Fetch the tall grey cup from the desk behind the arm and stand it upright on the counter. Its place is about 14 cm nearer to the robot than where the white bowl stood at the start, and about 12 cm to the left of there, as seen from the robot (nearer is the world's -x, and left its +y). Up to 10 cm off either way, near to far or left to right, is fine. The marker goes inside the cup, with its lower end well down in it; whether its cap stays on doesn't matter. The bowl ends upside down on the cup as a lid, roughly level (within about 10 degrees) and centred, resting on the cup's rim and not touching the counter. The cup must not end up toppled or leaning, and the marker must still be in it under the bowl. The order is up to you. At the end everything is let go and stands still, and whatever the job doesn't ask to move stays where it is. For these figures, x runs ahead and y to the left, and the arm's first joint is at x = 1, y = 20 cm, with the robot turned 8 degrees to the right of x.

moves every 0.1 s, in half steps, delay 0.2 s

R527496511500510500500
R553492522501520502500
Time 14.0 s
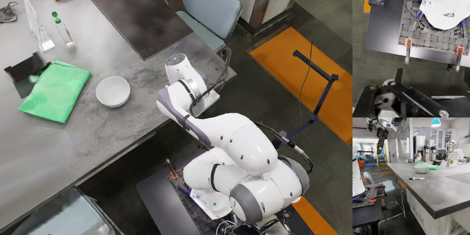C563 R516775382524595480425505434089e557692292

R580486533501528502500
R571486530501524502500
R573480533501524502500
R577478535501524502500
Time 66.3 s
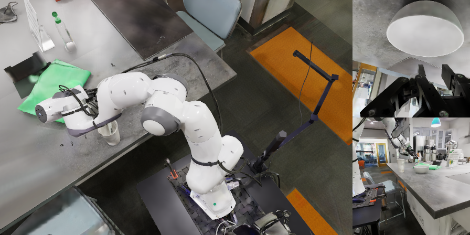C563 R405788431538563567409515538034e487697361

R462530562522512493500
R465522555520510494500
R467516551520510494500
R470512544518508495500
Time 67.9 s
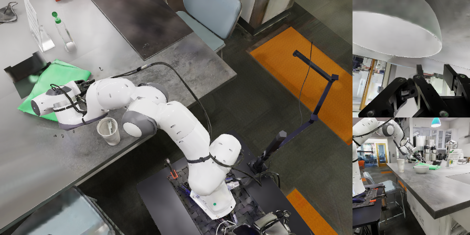C563 R398800450550552569414516549037e470720368

R492494506509500496500
R492498503508500497500
R497500502
hold
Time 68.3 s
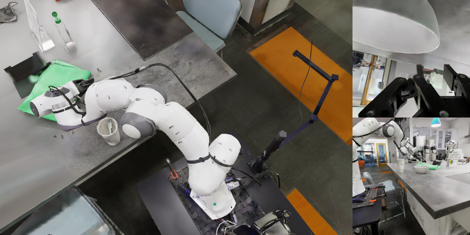C563 R396798451550549571415516549037e468722368

hold
hold
hold
hold
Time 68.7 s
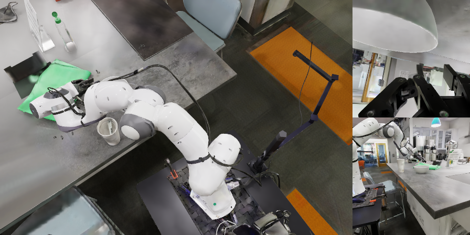C563 R396798451551547572415516550037e467723367

hold
R508518509498500501494
R513534520498500501494
R516544528498500501495
R514550529
R506540523
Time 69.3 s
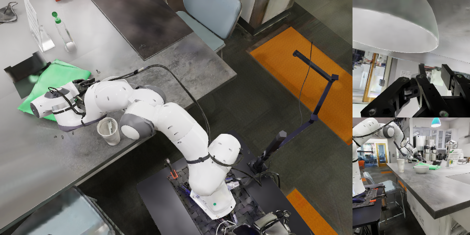C563 R397800452552547572415516551030e467724368

R499534517
R494530513498496504500
R493528512498496504500
R492522510498496504500
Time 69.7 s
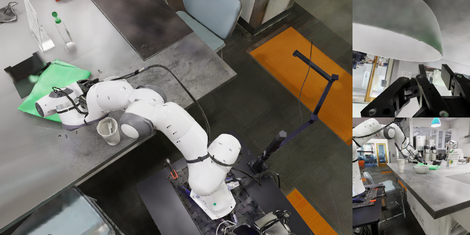C563 R400805455553546571416517552030e467726369

R493524512499496506500
R492524513499496506500
R493528514499496506500
R494528513498496504500
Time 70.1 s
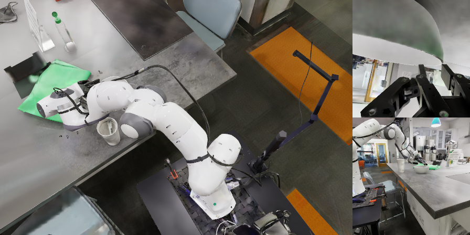C563 R400807456553546571416517552030e467727370

R493524512498496504500
R491518508498496504500
R488514508498496504500
R488512508498496504500
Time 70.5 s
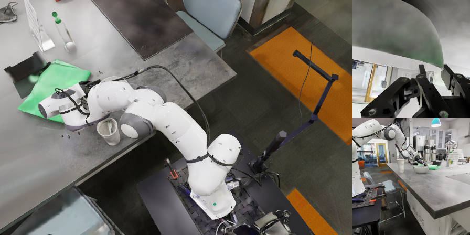C563 R401809456553546571416517552030e467728370

R488510508498496504500
R488510508498496504500
R493510507
R496506505
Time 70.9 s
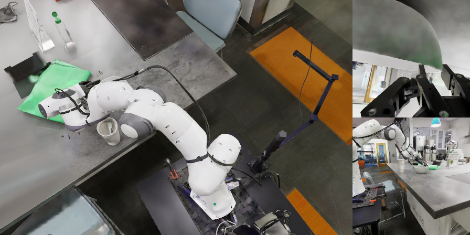C563 R400809456553546571416517551030e467728370

R498504504498498501470
R498500501498498501470
R500500500500498500473
R502498499500500500482
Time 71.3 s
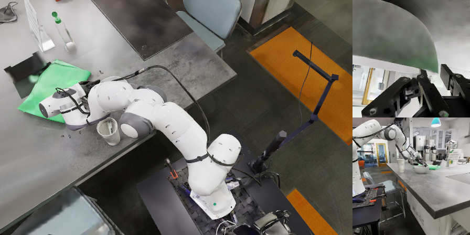C563 R399811457551548572415516550023e467728371

R501498497500500500491
R502498496500500500495
R502498496500500500495
R502498496500500500495
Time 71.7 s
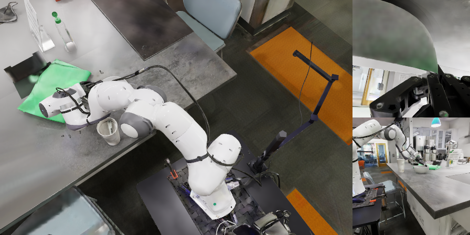C563 R399811458551548572415516550005e467728371

hold
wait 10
R502456499498500497495
R502412499
R505392497488498482495
